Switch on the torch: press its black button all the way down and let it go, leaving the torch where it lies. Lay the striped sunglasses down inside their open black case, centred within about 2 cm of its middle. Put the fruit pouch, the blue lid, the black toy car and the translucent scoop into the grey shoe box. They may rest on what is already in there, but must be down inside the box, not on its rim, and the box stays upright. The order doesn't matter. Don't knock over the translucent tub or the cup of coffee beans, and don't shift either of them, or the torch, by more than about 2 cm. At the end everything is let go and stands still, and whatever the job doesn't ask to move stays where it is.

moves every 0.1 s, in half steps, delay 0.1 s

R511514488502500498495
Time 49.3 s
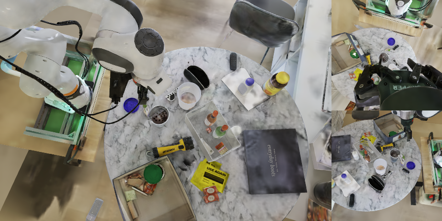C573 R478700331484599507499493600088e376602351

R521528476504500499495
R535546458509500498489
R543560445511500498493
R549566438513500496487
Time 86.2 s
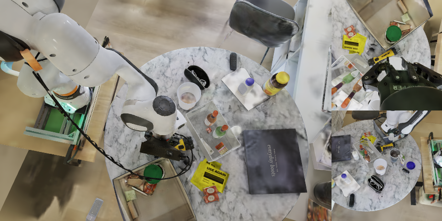C573 R496746282496598479403501523045e422606336

R513516394502502502490
R513516394502502502490
R513516394502502502490
R511516394504504503490
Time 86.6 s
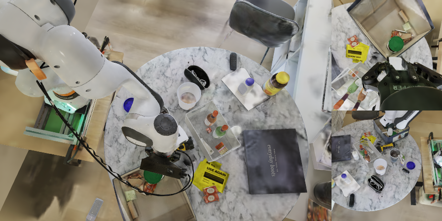C573 R497746265496598478403501526045e427609331

R509516394
R507516393504504503490
R506518395504502503490
R508520398505502503490
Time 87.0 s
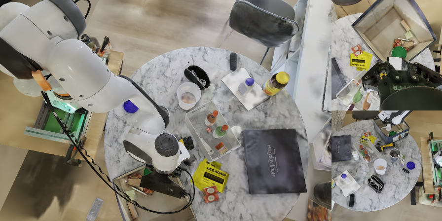C573 R498747252496597478404502528045e431612327

R508528400505502503490
R510536400505504503490
R510554408505502503490
R512570417505500503490
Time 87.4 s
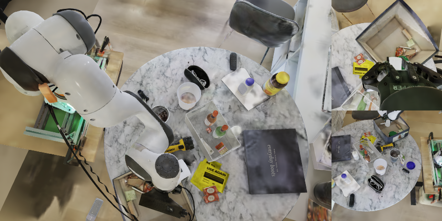C573 R498748237495597477405502530045e435617321

R513588433507498504490
R513602445508498502490
R514610462506498499490
R516614471
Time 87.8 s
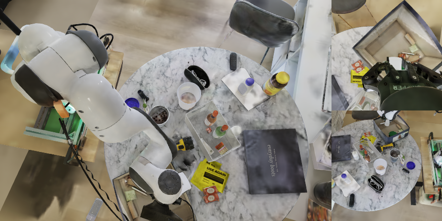C573 R497759227492597478405499531045e442626313

R514612480
R515604487
R512586490
R512572492
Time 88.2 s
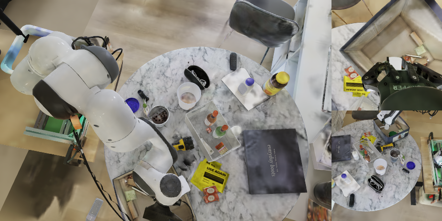C573 R498772226492597479405499530045e447633309

R512560492
R510552492
R509548494
R507544495505502497490
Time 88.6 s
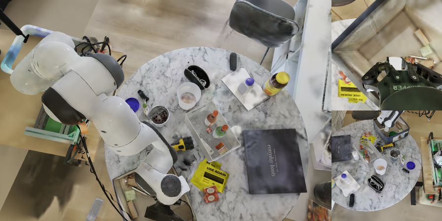C573 R498779225492597478405499530045e449639307

R507538495505502497490
R507536495505502495490
R507534495503502495490
R507536497503502495490
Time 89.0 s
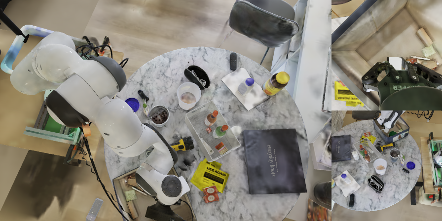C573 R498782225492597479405499530045e450641306

R507534497503502495490
R506528499505502497490
R507524497505502497490
R507520497505502495490
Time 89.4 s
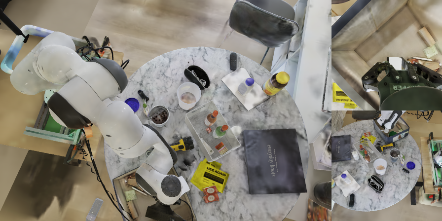C573 R499784225492597478404499529045e451642305

R504518499505502495490
R502518498505502497519
R502516498503500496519
R502512498502500498519
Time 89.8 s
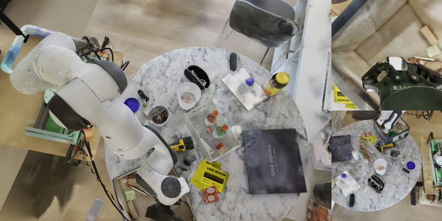C573 R499785225493598480405499531048e451643304

R502506498502498498513
hold
hold
hold
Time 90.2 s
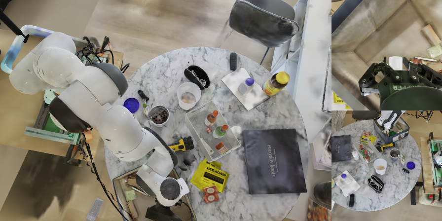C573 R499787225494598481405500530064e450644303

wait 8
R497476504
R497454504
R497414504
R495380507
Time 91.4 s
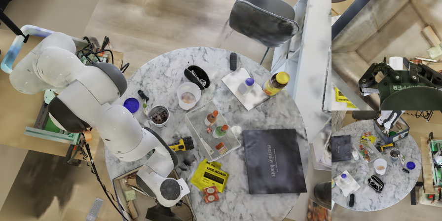C573 R500785224495598480405501530064e450643304

R486360520
R477352532
R469370553
R464390568501500506500
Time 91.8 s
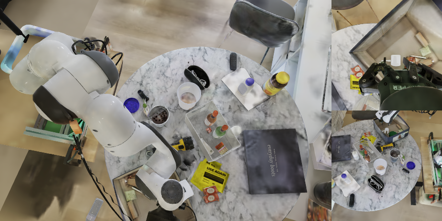C573 R502764224497598480405503530064e444632308

R460418588501502506500
R458436598501506506500
R457454606499510506500
R454466609499512506500
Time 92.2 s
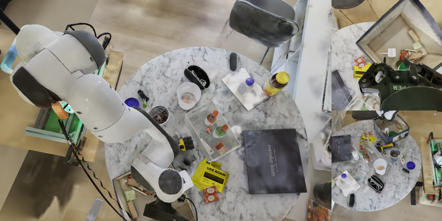C573 R501755233496598481405502530064e439622315

R454476611499514506505
R456482610497514504505
R457484606498514502505
R459486604496514501500
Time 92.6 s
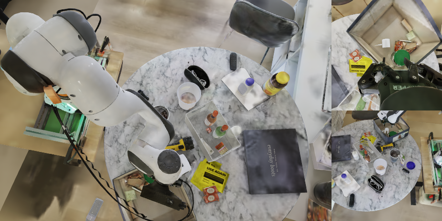C573 R498753249494598483406500534069e435616322

R461486602496514499500
R462486601496514499500
R464486601496514499500
R464484599496514497500
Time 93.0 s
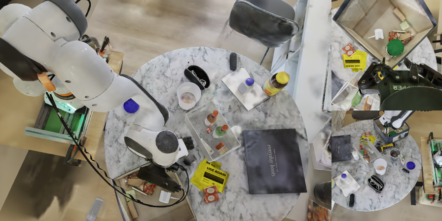C573 R494753264492598484408499539070e431612328

R467484597495514497500
R467484597495514497500
R467484597496514497505
R468486598496514497505
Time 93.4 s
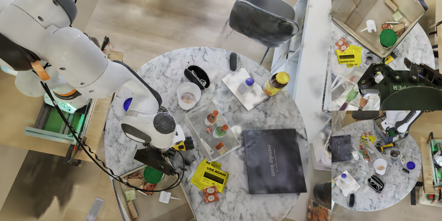C573 R491753278490598485410498544070e426608333

R470486598497514495505
R470486600497514495500
R470486600497514495500
R472486600496514497500
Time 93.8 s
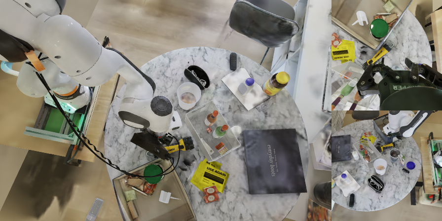C573 R488753293490598486413498549075e422605337

R472486599496514497500
R472486599496514497500
R471486596496514497500
R469486596496514497500
